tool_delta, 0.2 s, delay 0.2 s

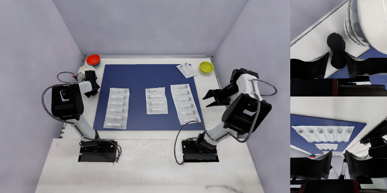R 372 707 349, -30 95 -5, 15 0 -99, 50. L -406 828 499, -56 73 39, 57 0 82, 60. Camera 851, 0 88 48, 100 0 0

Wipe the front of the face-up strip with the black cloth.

R500500500500500500501 L527492427501500500506
